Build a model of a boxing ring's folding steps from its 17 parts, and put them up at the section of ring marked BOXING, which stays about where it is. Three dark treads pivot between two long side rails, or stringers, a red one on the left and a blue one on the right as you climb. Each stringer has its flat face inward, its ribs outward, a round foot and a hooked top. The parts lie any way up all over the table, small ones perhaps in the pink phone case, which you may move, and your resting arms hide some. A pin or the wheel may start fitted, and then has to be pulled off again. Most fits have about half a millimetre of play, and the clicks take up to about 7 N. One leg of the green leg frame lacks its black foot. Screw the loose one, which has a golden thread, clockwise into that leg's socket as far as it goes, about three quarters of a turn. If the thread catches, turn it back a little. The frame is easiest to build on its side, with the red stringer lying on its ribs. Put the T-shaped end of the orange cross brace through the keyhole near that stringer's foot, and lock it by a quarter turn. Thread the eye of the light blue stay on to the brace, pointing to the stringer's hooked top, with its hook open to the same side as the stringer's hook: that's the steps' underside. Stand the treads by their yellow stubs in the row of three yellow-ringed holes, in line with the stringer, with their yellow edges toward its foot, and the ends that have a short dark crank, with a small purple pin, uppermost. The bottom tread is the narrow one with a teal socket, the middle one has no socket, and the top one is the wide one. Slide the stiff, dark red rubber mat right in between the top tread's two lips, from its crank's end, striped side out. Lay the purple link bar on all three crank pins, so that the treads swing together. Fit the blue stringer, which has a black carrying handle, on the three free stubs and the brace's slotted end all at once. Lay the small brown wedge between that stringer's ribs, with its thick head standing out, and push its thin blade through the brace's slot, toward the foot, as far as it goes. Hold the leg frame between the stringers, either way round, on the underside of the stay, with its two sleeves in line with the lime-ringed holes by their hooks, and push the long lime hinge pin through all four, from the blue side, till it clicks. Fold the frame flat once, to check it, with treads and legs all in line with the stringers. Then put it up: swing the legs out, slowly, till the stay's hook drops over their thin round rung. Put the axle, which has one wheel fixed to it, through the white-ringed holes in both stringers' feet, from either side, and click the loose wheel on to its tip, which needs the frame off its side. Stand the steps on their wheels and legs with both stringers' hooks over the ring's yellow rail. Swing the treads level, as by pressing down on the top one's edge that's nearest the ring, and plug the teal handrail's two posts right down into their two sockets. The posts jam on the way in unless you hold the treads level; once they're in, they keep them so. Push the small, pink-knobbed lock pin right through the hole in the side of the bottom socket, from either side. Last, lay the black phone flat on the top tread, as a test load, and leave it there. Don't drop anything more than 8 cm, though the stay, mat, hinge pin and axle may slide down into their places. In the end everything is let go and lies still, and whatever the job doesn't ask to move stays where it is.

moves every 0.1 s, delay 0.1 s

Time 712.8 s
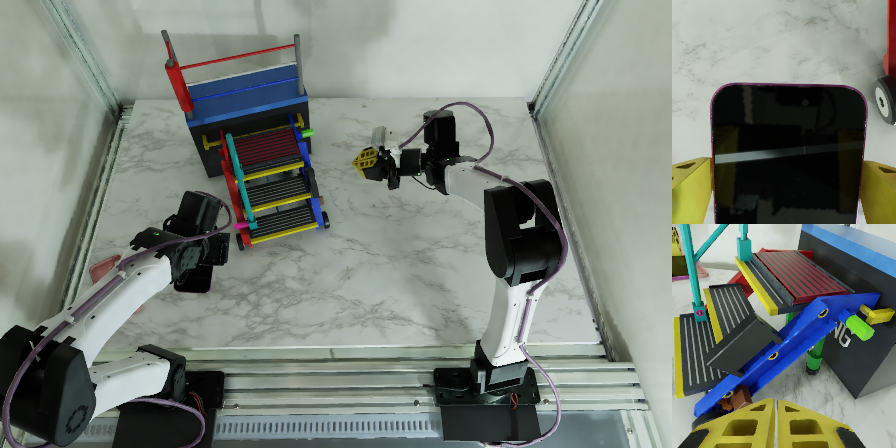C560 R509695398404523515512485598000 L429711360480582553597523501071

R500504499 L499496503
R500503499 L501497503
R500503499 L501498503
R500503499 L502498503
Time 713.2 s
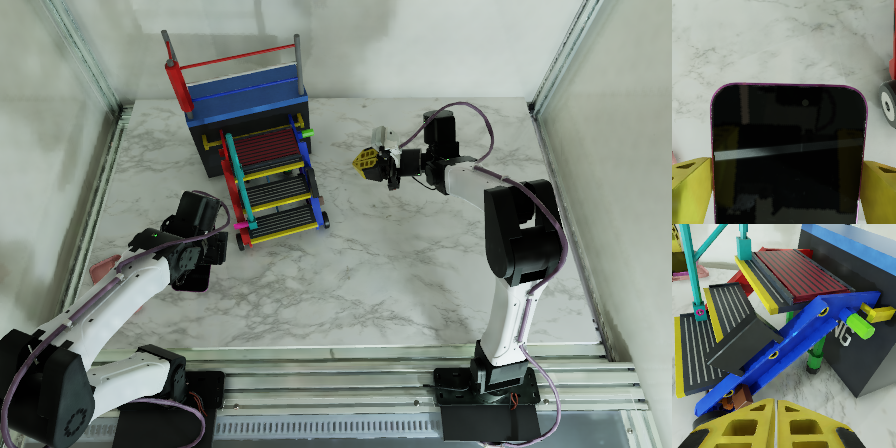C560 R509695398404523515512485598000 L428710360479581554597524502071

R500503499 L502498503
R500503500 L502498503
R500503499 L502498502
R500503499 L501499502
R500503500
R500503499
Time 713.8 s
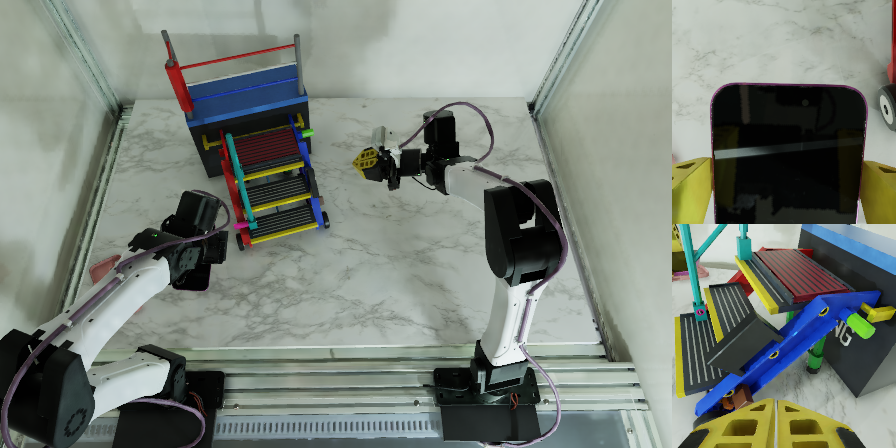C560 R509696398404523515512486598000 L428710361479581555597524502071

R500503500
R500502500
R500502499
R500502499 L506489479491513508490
R500502499 L511478458481525517490
R500502500 L528459462485534517490
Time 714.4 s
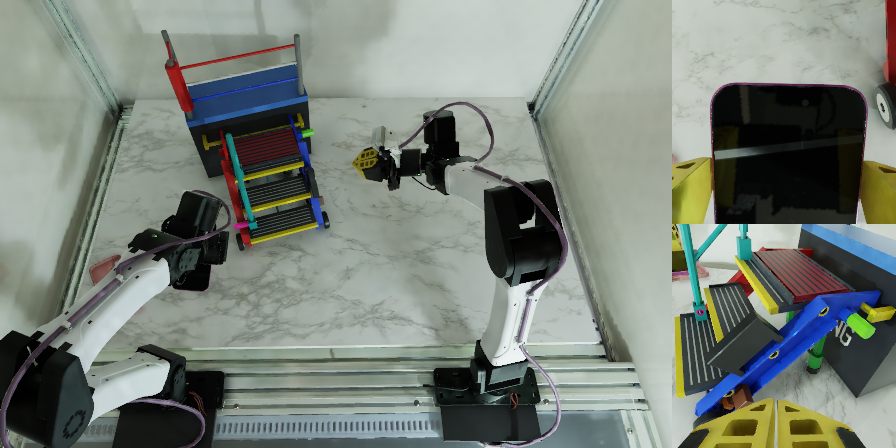C560 R509696398404523515512486598000 L430709359480582554596526496071

R500502500 L538444477493536513490
R500502500 L545443492499534508490
R500502500 L550447499501533506490
R500502500 L556456505501532505490
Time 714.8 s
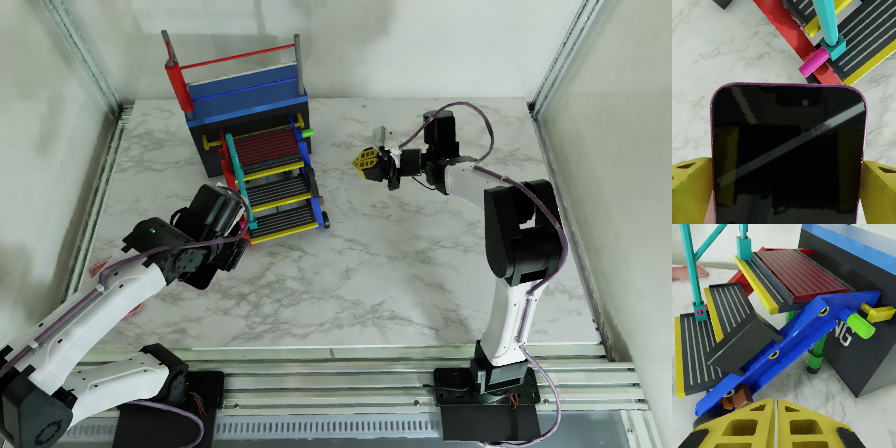C560 R509696398404523515512486598000 L445691355495580559586534462071

R500502500 L561464510500532504490
R500502500 L564473514498532504490
L566476518498533504490
L566482523498533505490
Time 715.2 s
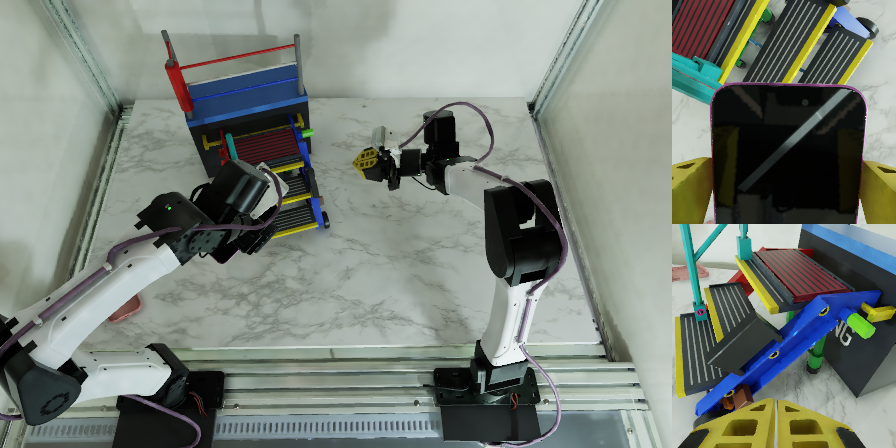C560 R509696398404523515512486598000 L464678360511578562569539439071

L566487527498533505490
L559496534497532506490
L554502540496531506490
L539511547495527507490
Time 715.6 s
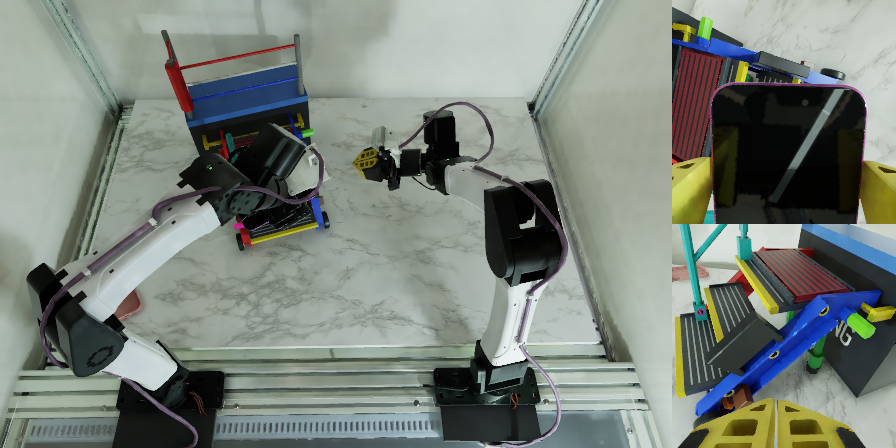C560 R509696398404523515512486598000 L482675370522580556546542422071

L523517553494524507490
L503522554492517506490
L492525552491512505490
L485522544491508503490
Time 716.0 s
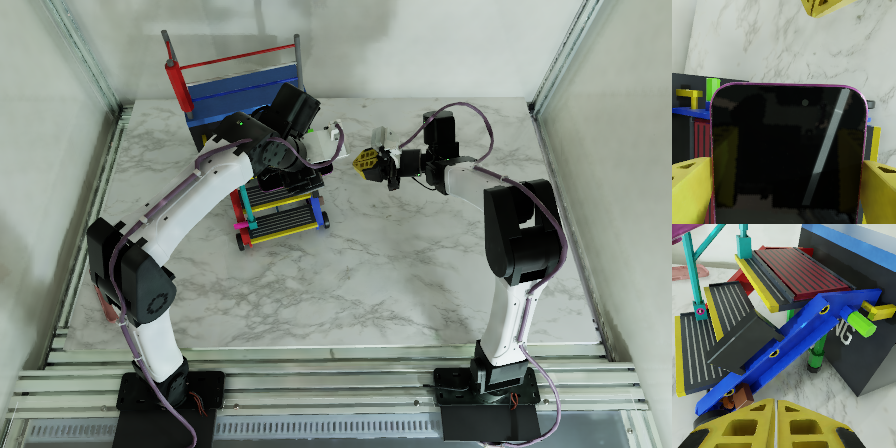C560 R509696398404524515512486598000 L488679387525583551530543415071

L484519537491505501490
L488515525491504500490
L492512516491505499490
L494513510490505498490
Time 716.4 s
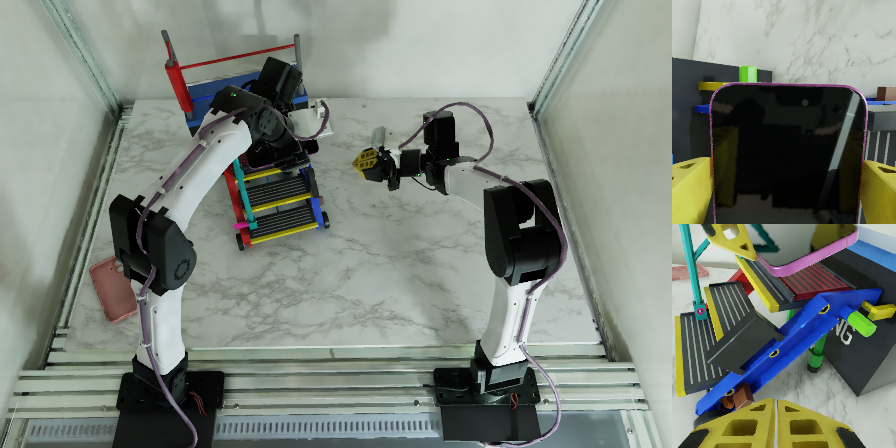C560 R509696398404524515512486598000 L480683404522585548528541413071

L494513508490505498490
L493511516492502497490
L494509522495500497490
L497509515496501497490
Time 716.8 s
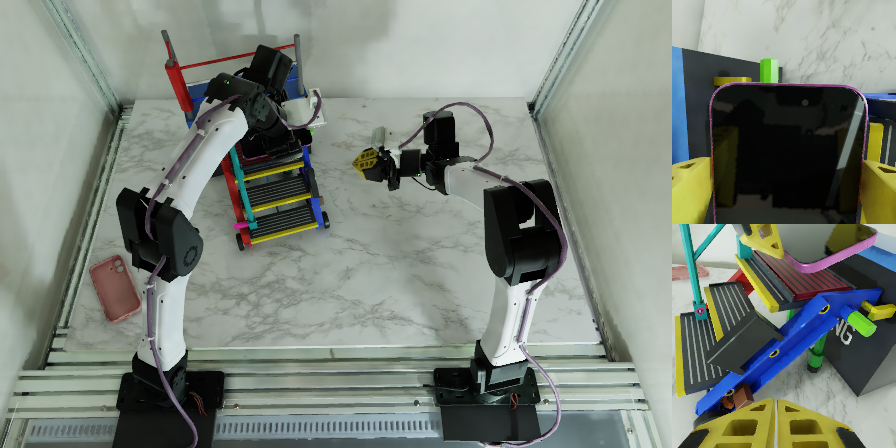C560 R509696398404524515512486598000 L477683410522586546528540413071

L501511505495502497490
L504511497494503497490
L505511496494503497490
L505511496494503497490
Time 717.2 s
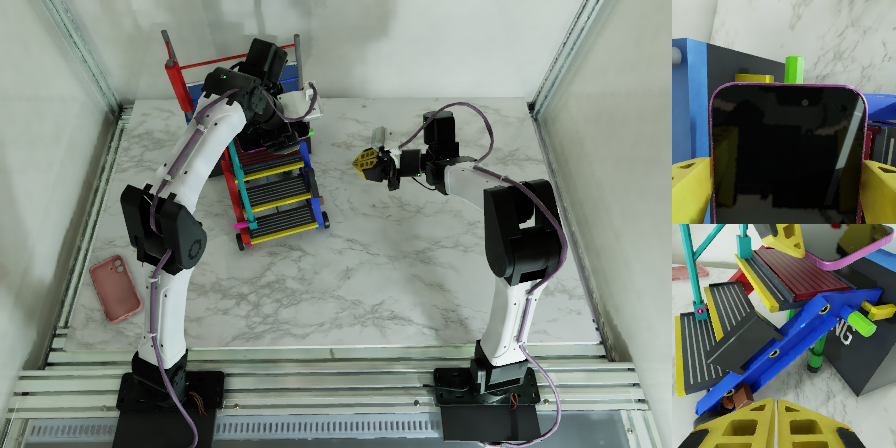C560 R509696398404524515512486598000 L475683414522585548529541414071

L505511496494503497490
L504510497494503498490
L502508498495502499490
L500503499
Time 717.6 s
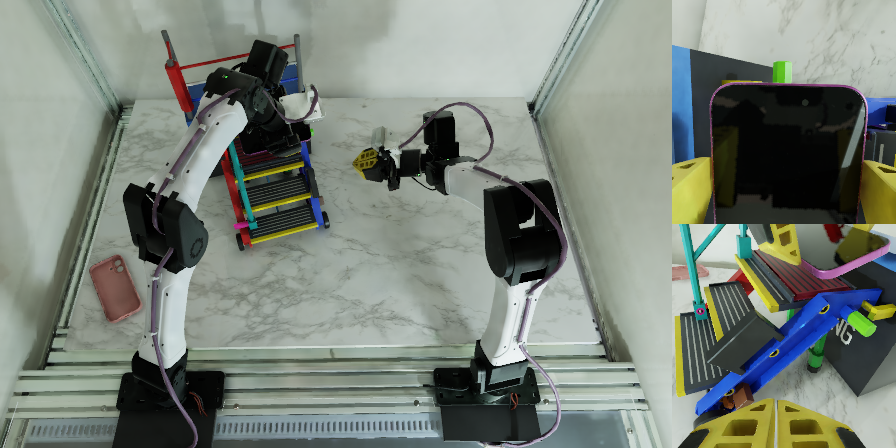C560 R509696398404524515512486598000 L476685413525586544528537411071

L499499498
L500497499
L500497500
L500497501
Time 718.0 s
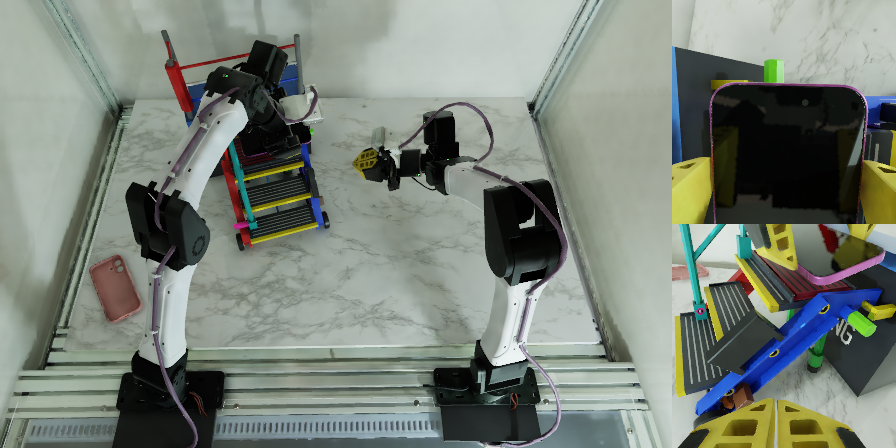C560 R509696398404524515512486598000 L476686413525587541528534410071

hold
hold
hold
hold
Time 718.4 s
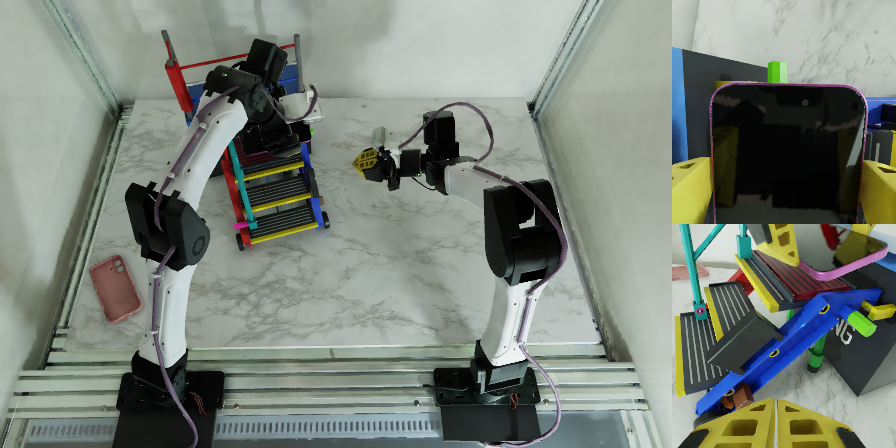C560 R509696398404524515512486598000 L476685413525587542528535411071

hold
L497504497498500500490
L494507495496501499490
L491510493495501499490
L488513490493501499490
L487515487492501500490
L489510487492501499490
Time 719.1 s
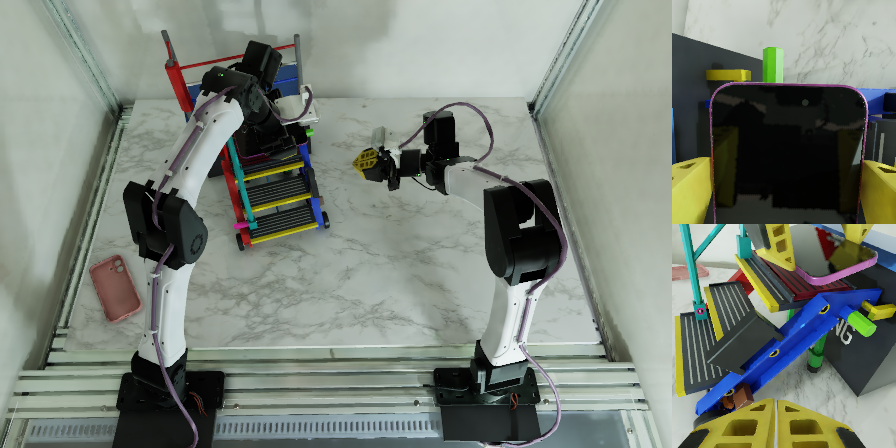C560 R509696398404524515512486598000 L474688413526588539528532410071

L492505487494501499490
L493504488494501499490
L494506488493501498490
L494506491494500499490
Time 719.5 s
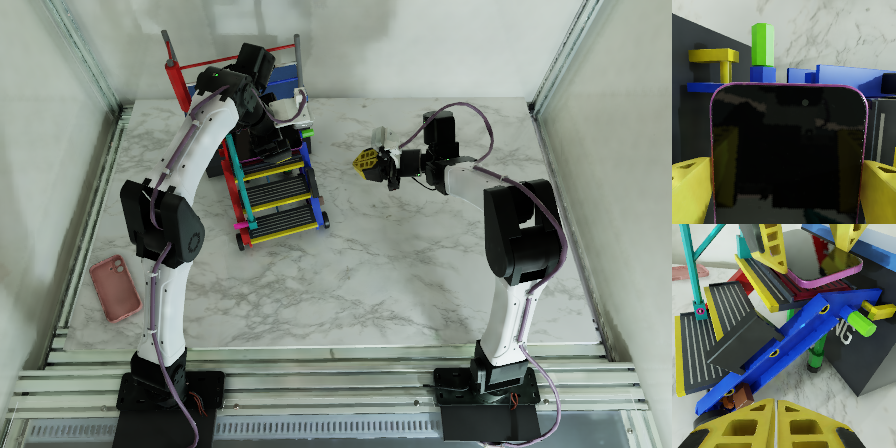C560 R509696398404524515512486598000 L471690412526590535528528408071

L494506495495499499490
L495506498496499499490
L497505499497500499490
L499505499
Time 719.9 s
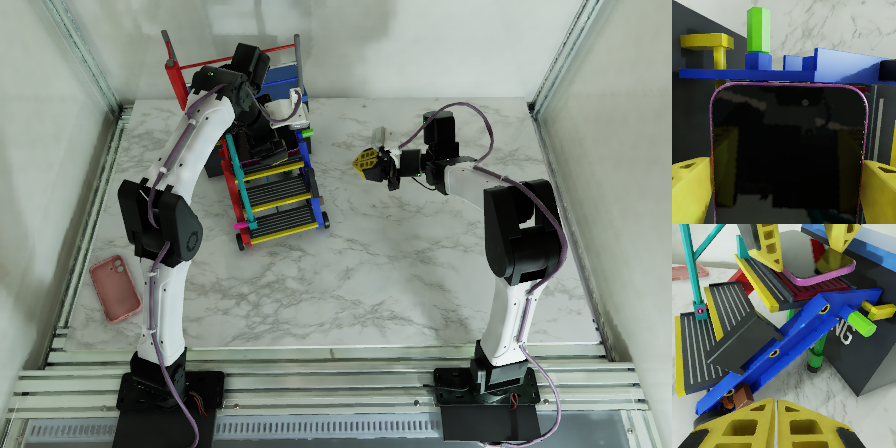C560 R509696398404524515512486598000 L469691411527591532529524408071

L500504498
L501504497
L501503497
L501503497
L501503497
L500503498
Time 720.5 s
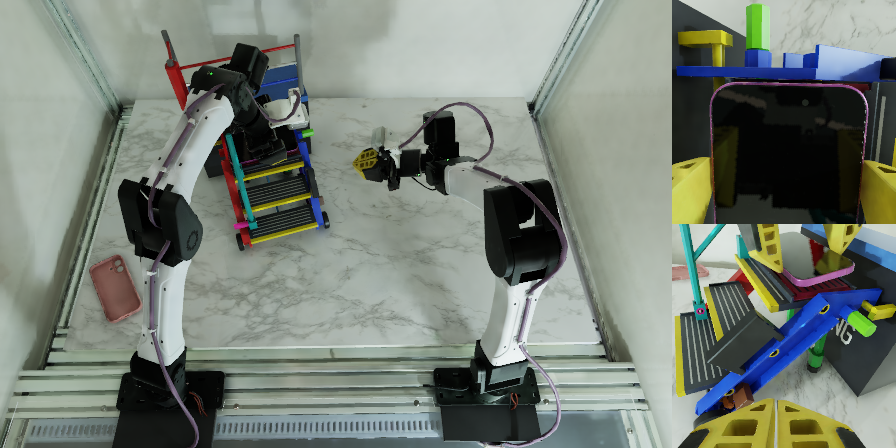C560 R509696398404524515512486598000 L469691411527591531529523407071

hold
hold
hold
L499504495496500500490
L498506490493501500490
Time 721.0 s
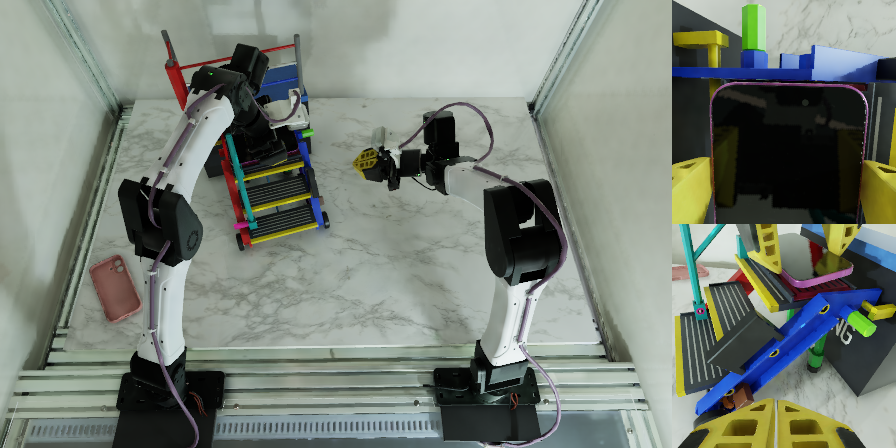C560 R509696398404524515512486598000 L469692410528591530529522407071

L498506488491501500490
L499504490493501500490
L499501495496500500490
L500500499
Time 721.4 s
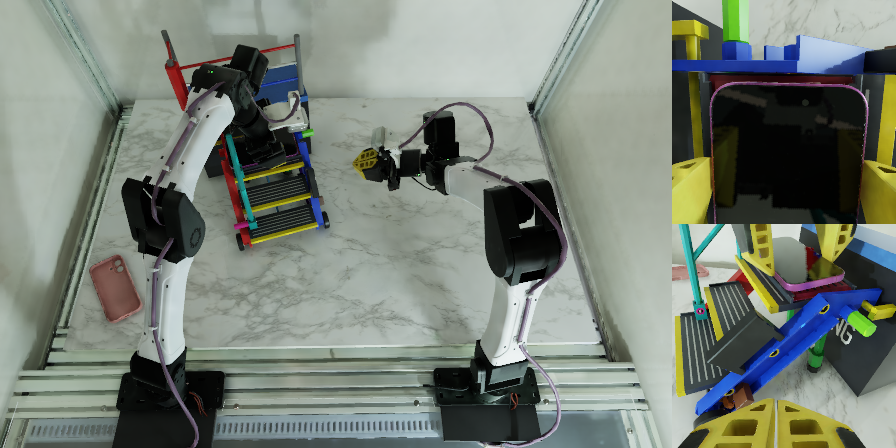C560 R509696398404524515512486598000 L469693409528593525528517406071

L500499503500500500490
L501499505
L500499505501499499490
L500499504
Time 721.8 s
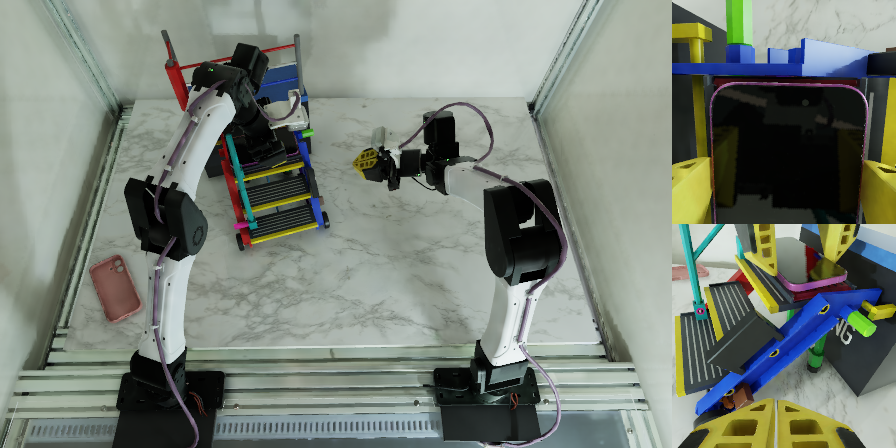C560 R509696398404524515512486598000 L469693410528593525528516406071

hold
L500499501500500500517
L500499501500500500517
L500499501500500500515
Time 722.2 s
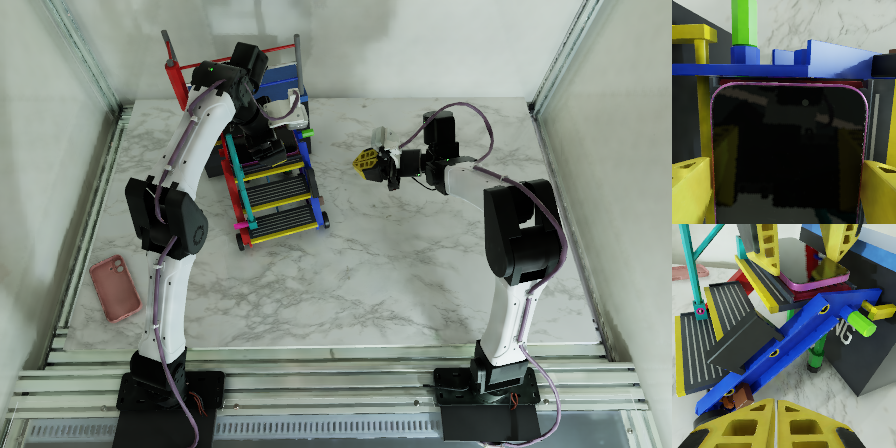C560 R509696398404524515512486598000 L469692410529592526529517406079

L500503499
L499505498
L499505498
L499504498
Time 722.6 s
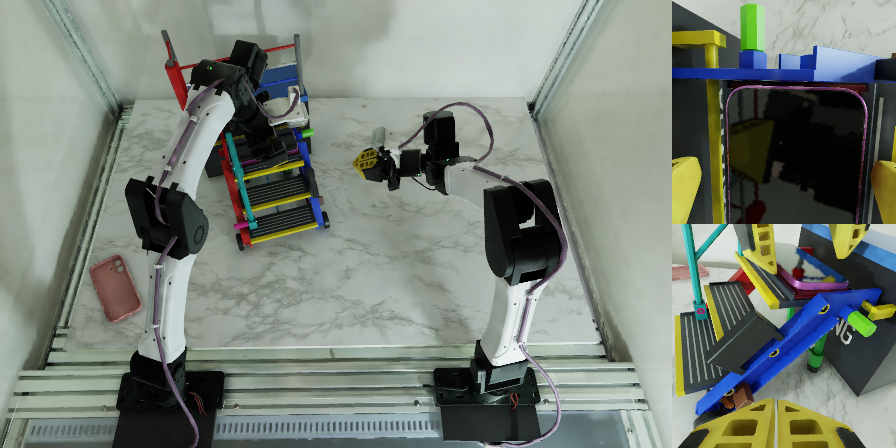C560 R509696398404524515512486598000 L469692411529592526529518406086

L500503499
L500502499
hold
hold
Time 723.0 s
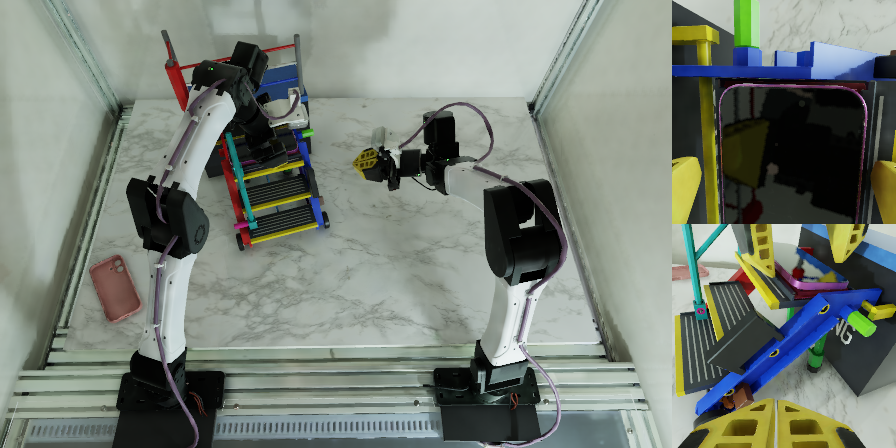C560 R509696398404524515512486598000 L469693410529593525529516406086

L500498500
L500498500
L500498500
L500498500
L500498500
L500498500
L500498500
L500498500
L500490507508498501500
L500483514516496503500
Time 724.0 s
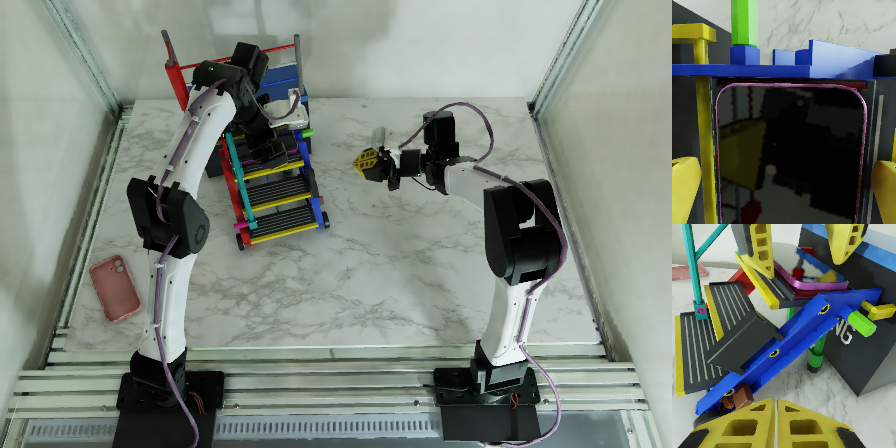C560 R509696398404524515512486598000 L469693410529593524529516406086

L505473518520495503500
L509464522524493503500
L520463514523493502500
L527463507522492500500
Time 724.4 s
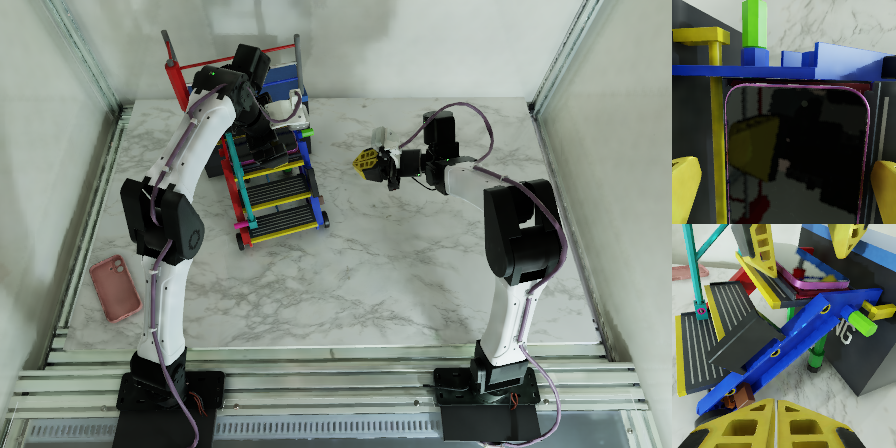C560 R509696398404524515512486598000 L470692411525591533529525408086

L529465494519493500500
L527469483516493500500
L517475486513493500500
L512477483511493500500
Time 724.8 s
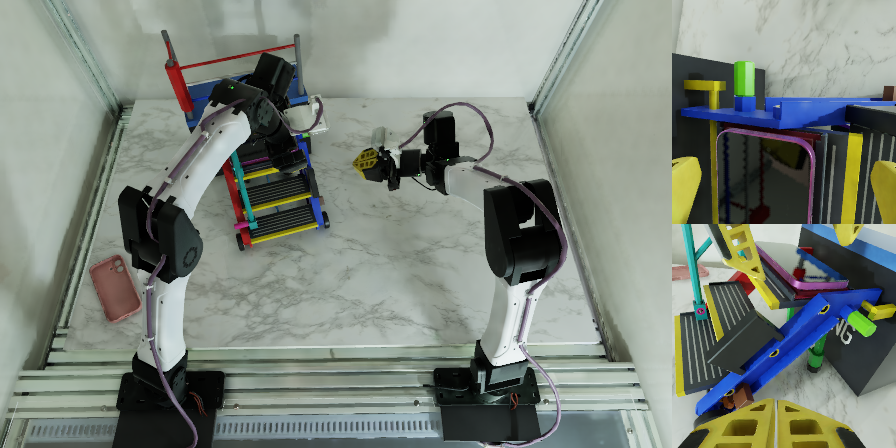C560 R509696398404524515512486598000 L480687405524587542529535411086

L509479481511493500500
L507481480510493501500
L508480481509495500500
L510480485509497499500
